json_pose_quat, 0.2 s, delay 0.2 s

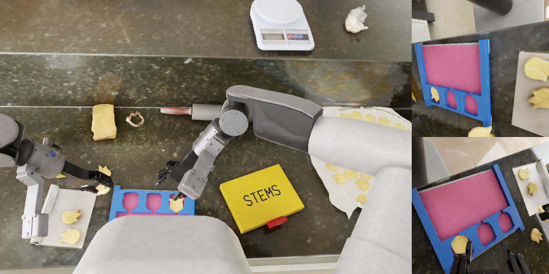R 354 11 92, -24 53 -81, 45 80 39, 46. L 369 177 80, 7 -53 -85, 7 85 -52, 43. Camera -7 11 846, 56 -11 -82, -6 -99 9
{"right": {"position": [0.354, 0.011, 0.092], "rotation": [0.183, -0.196, -0.932, -0.245], "gripper": 0.046}, "left": {"position": [0.369, 0.177, 0.080], "rotation": [0.044, 0.026, 0.961, -0.273], "gripper": 0.043}}

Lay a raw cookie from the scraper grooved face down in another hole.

{"right": {"position": [0.357, 0.016, 0.103], "rotation": [0.252, -0.265, -0.867, -0.339], "gripper": 0.047}, "left": {"position": [0.368, 0.150, 0.096], "rotation": [0.062, 0.047, 0.910, -0.408], "gripper": 0.040}}
